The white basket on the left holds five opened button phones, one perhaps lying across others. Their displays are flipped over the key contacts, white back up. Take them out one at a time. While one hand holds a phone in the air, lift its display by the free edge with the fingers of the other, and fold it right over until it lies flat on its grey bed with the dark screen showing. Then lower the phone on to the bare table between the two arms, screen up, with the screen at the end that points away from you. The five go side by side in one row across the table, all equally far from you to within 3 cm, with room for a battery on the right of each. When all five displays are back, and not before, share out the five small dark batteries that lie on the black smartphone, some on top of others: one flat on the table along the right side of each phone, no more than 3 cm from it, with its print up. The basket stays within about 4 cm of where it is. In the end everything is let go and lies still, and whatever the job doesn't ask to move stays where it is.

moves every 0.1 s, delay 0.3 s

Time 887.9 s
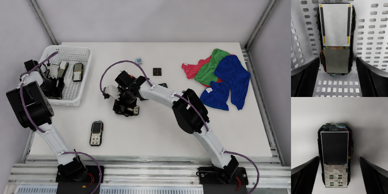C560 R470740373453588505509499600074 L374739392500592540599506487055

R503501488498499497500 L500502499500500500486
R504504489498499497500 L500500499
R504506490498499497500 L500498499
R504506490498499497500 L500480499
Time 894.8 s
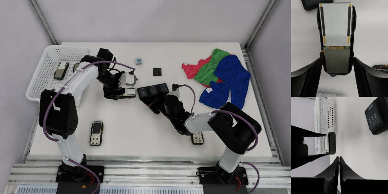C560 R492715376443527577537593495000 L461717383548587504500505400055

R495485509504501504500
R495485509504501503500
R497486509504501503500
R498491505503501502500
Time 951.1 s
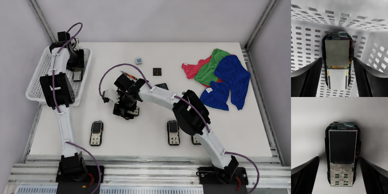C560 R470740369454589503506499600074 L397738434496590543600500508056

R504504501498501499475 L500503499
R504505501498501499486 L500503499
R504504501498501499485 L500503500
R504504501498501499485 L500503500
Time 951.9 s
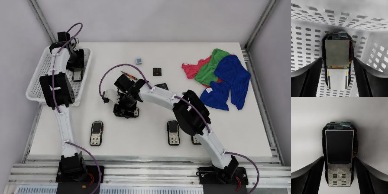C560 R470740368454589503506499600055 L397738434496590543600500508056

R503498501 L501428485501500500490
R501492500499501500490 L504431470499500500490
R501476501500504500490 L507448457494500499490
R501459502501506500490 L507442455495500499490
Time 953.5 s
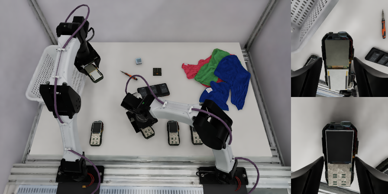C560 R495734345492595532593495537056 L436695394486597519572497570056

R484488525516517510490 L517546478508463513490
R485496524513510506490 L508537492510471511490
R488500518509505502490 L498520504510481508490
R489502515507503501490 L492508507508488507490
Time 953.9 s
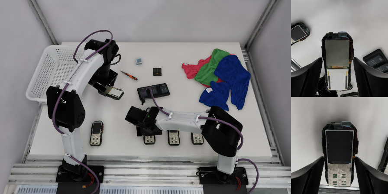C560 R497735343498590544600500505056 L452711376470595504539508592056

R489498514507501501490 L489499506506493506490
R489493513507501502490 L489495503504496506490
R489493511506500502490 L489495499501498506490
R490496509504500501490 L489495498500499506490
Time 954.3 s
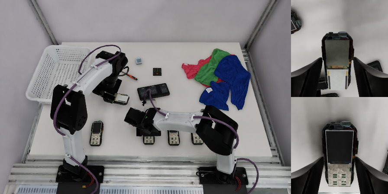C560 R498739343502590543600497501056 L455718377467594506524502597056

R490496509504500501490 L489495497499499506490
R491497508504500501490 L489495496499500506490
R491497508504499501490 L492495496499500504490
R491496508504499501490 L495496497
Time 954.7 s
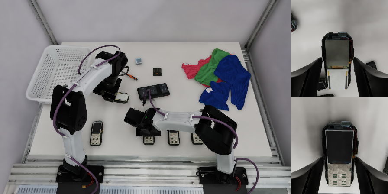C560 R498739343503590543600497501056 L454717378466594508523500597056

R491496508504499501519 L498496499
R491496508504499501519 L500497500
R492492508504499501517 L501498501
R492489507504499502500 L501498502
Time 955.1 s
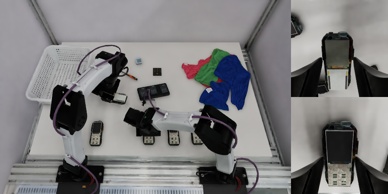C560 R498739343503590543600496501056 L452717376462592507523502597056

R493470506504500502500 L502498503
R494451506504500502500 L501498503
R490442510509503510500 L501499502
R490440513514506519500
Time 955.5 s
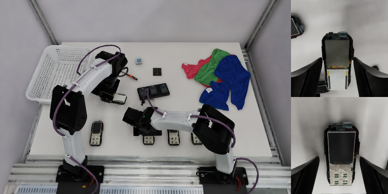C560 R497739344504590543600496501073 L452717376462592506523503597056

R489445518520512530500
R484448524525516540500
R476454531528519548460
R469456536529521553460
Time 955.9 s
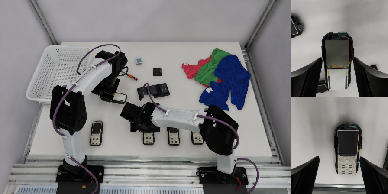C560 R494727345495588547600506498073 L452716377462592507523502597056

R464455539529522558460
R461450540529522562464
R461446540528521564469
R462440539527520566485
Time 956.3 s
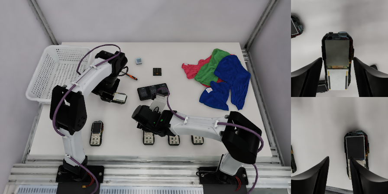C560 R492724350475572565590542487031 L452716377462592507523502597056

R467444537522516556500
R474453533518512545500
R482458529513509533500
R488460527510507524500
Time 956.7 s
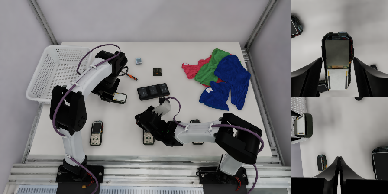C560 R483721358460543581559579486000 L452716377462592507523501597056

R493465525508505517500
R494469527507505513500
R495471521506504511500
R496472515506503509500
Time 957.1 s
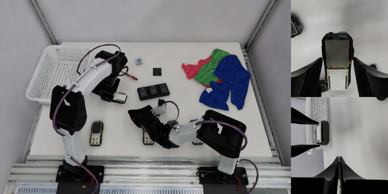C560 R478719362457531585543590489000 L452716377463592508523501597056

R497473510505502509500
R498474509505502508500
R498474509505502508500
R498474509505502508500
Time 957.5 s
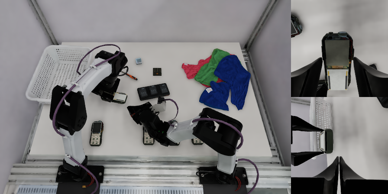C560 R477718366458529586540591489000 L452716377463593507523501597056

R498475508505501508500
R499480506504501506500
R500486503502501504500
R500491501
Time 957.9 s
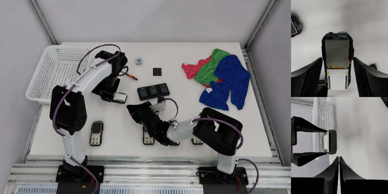C560 R477715367458526587537593491000 L452716377463593507523501597056

R500494500
R501495499
R501496499
R501497499
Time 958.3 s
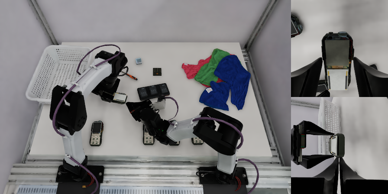C560 R476713368457523587534594492000 L452716377463593507523502597056

hold
R501503499
R501504499
R501504499
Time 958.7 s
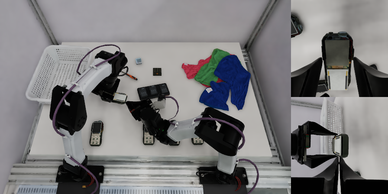C560 R476711368457522588533594493000 L452716377463593507523502597056

R501504499
R501504499
R501504499
R500503499
R500503499
R500502500
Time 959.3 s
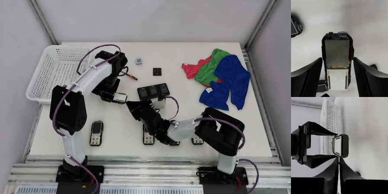C560 R476711368457522588533594492000 L452716377463593507523502597056

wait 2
R500504499
R500507499
R500506500
R500506500
R500506500
R500506499
R500506500
R500506500
R500506500
R500506500
R500507499
R501507499
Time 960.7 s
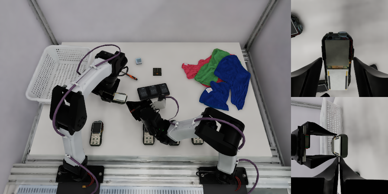C560 R476711368457522588533594492000 L452716377463593507523502597056

R501505499
R501503500
hold
hold
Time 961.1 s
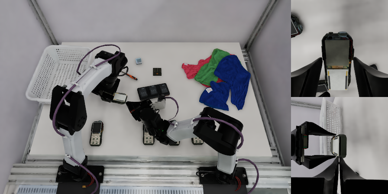C560 R477713368458522588533594492000 L452716377463593507523502597056

hold
R502500503 L508500497500502501490
R505500506500501500500 L515500495500505501490
R506500508500502500500 L521500492500507501490
R508500509 L525500491500508500490
R506500507 L517500493500506500490
R504499506 L513501493498504499490
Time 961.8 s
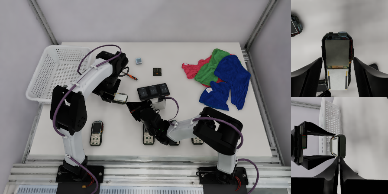C560 R477713369458522588533594492000 L455716376463593508526502597056

R501499504 L511501494498502498490
R500499503 L510501494498501498490
R500499502 L509501494498501498490
R500499502 L508501495498501498490
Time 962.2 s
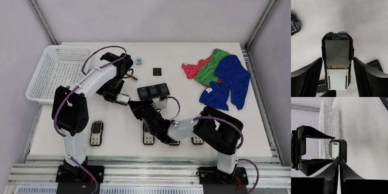C560 R478713370459522589533594491000 L456716376461591511529500596056

R500495502501500502500 L508501495498501498490
R499492502501500504500 L508501495498501498490
R498488501502500506500 L508501495498501498490
R497485501502499507500 L508501495498501498490
R495482500502499508500 L507501495
R494479501503499509500 L507501496
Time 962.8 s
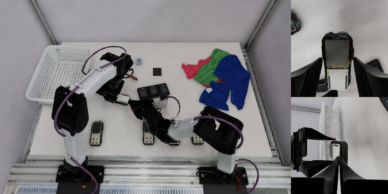C560 R479713371460522589532594492000 L456716376461592511529501596056

R490477502502497510500 L506501496
R487475503502494510500 L505501496
R483475505501490509500 L506501496
R479475506500487508500 L506501496
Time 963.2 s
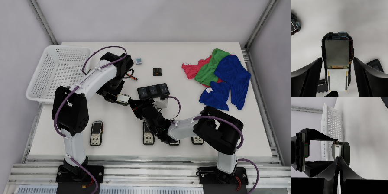C560 R479712371460520589530595492000 L456716376461591511529500596056

R474474506499484508500 L506501496
R471474506499483507500 L507501495497501498490
R469478504498482506500 L509502494496501496490
R468484503497481504500 L512502492495502494490
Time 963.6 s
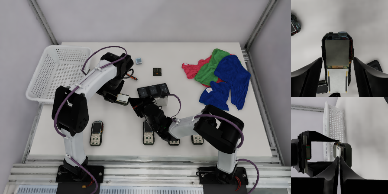C560 R478711373455520587527596492000 L455716376459590513528500596056

R468492502496481501500 L515503491494502493490
R471507499494482496500 L514503492495502494490
R479522499493488491500 L505501497498502497490
R483526500493493489500
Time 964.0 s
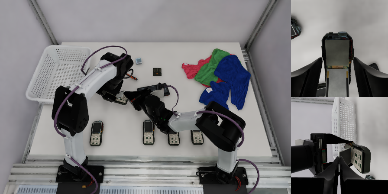C560 R471701377442514580518598496000 L457716375461591511528501596056

R484527500493496488500
R487517500495497490500 L493499506
R488508501498497492500 L489499508503498503490
R489507501499498492500 L489499508503498504490
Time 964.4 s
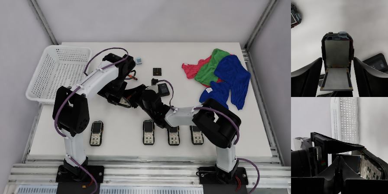C560 R467708378437523575525596491000 L461716373466594508531503595056

R490511500499498491500 L491499507503498504490
R491515498498498490500 L491499507503498503490
R494516499499498492500 L494499506502498502490
R495516499500498494500 L496499504
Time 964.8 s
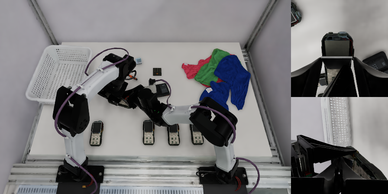C560 R465711379439529573530595488000 L460716373465593509532503595056

R496513498501498496500 L499500503
R497513497501498495500 L500500502
R497513496500498494500
R498512495499498494500
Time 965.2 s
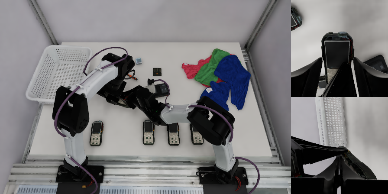C560 R465713380439530573531594488000 L459716374463593509530502595056

R499503495499498494500
R500493494499498494500 L502500501
R507488492499498495500
R515483489500499496500 L502500501
R528481483501500496500 L502500500
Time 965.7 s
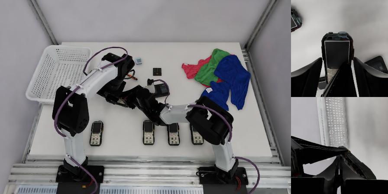C560 R464713380439530573531594488000 L458716374463592510530502595056

R537479477502501498500
R539478479503502499500
R540475483504505500500
R541473487505507500500
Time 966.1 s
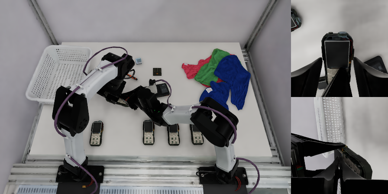C560 R470713376440534572536592486000 L458716374463592510530501595056

R541475489505508499500
R536478492505508499500
R531480495505508499500
R527484496504508498500
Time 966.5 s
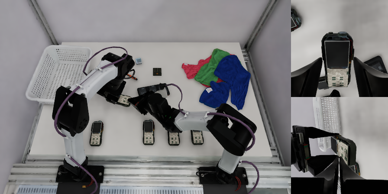C560 R481709370443534574537592486000 L458716374463592510530501595056

R525488496504508497500
R522487496504507498500
R518487496504506498500
R516488496503505498500
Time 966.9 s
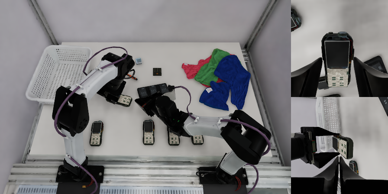C560 R488706368447533578537592486000 L458716374463592510530501595056

R515489496503505499500
R512490496503504499500
R512490496503504499500
R511489496503504499500
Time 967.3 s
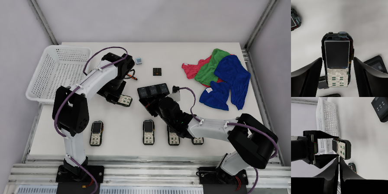C560 R492705368452532581538592486000 L459716374463593510530502595056

R509489495503503500500
R507489495503502500500
R504491495
R502491495
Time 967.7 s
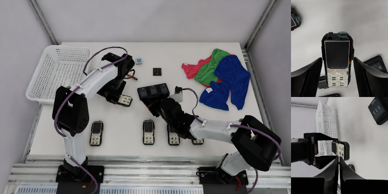C560 R495704368455532583538591486000 L459716374463593510530502595056

R502491495
R502491495
R502492496
R502495498
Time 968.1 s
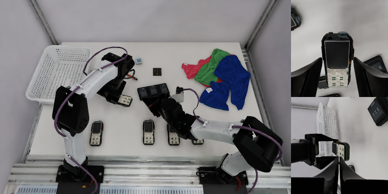C560 R495704368455532584538591486000 L459716374463593510530502595056

hold
R501503500
R500503500
hold
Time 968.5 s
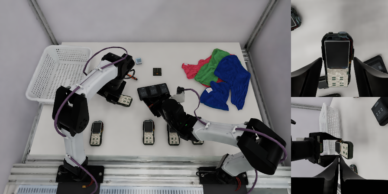C560 R496701367455529584537592488000 L459716374463593510530502595056

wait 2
R503500498502506499500 L501502496501506500490
R507498497505513498500 L503504493501511499490
R508498496505515498500 L506508483504525497490
R510497499505514499500 L509507474507537495490
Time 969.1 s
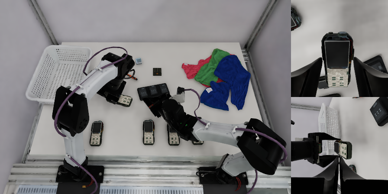C560 R496702367456530585538592488000 L459716374464593510530502595056

R511496505503512501500 L514500471511546492490
R510496507502509502500 L520495477514549491490
R506496505501506503500 L522497483516550492490
R502496503501503503500 L521504483516550494490
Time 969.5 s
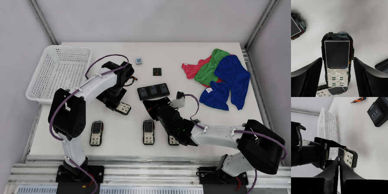C560 R497702364466527590541590488000 L458722365467593516553504585056

R501497502500502504500 L521506482516549496490
R500497502500501504500 L521504483518549496490
R500497501500501504500 L522502486520547497490
R500497501 L522503486521545498490
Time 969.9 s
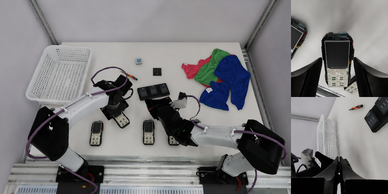C560 R498702365469527591541590488000 L460725355484592535584494553056

R500498501 L520508493515535500490
L518512500509525502490
R500499501500500499500 L514516506503515503490
R500500501500499497500 L510521506499509505490
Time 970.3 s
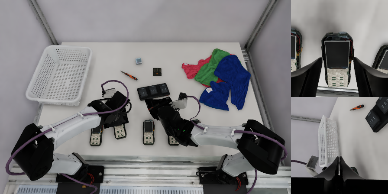C560 R498701365469526592538591487000 L462729347502588548599491513056

R503502506500494485500 L506520502497506505490
R505503511499489472500 L504514500497504503490
R506503515499482458500 L505507500498503501490
R507498519498476451500 L505504500499503501490
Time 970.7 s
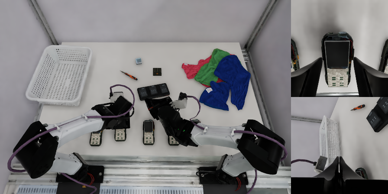C560 R498701365469526592539591487000 L463735348500589545600498503056

R508501517497469446540 L504504500498503501490
R510510514494465442540 L504504500498503502490
R511520512492460440540 L504501500
R512529511490456439533 L504500500
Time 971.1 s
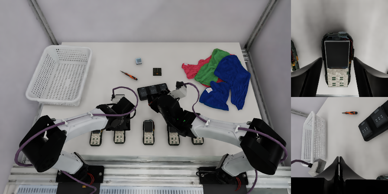C560 R500698373468536588569572495006 L462738347497591542600502502056

R515533509488452441529 L504499500500502500519
R517530508488449445517 L504499500500502500519
R518526508487446451500 L504498500500502500517
R518524508487443456500 L505497502
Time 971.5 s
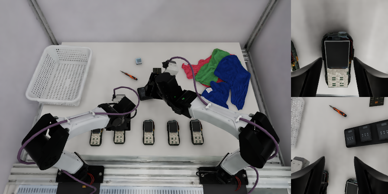C560 R502700381466556575593530520069 L463738347496591540600503502056

R518524508486441463500 L507484503502502498500
R519524507485439468500 L507473503502502498500
R519525507485437475500 L501458503502501497500
R519524507485435481500 L494447502502500497500
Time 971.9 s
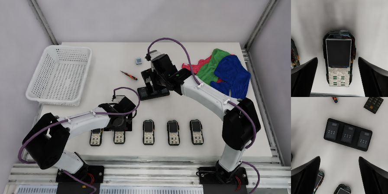C560 R505705389465577554581495559070 L462738346495592539600505502073

R519525506485433490500 L467448503502498494500
R519525506485432497500 L443454504502496492500
R517527503486438504500 L418464505504494492500
R515528499487445508500 L412469502506496492500
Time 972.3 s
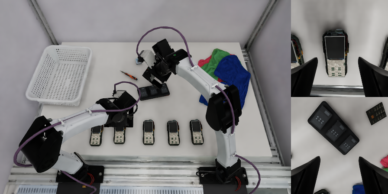C560 R510711398463589527538488592070 L463725348499591542600501500073

R509527486487458510500 L416477498508500495500
R502522478489469510500 L421480499510503497500
R498514472489479509500 L426480502513505501500
R495505477492486508500 L428479505516506504500
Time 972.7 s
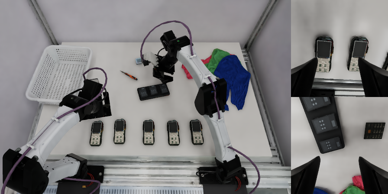C560 R516720408455590502491494599070 L435711352500586550598490517073

R494496483494491508500 L428474510519507509500
R495495485494494507500 L425467516524507514500
R496495484493496506500 L439465520523507515500
R497496485493497505500 L454466523521508516500
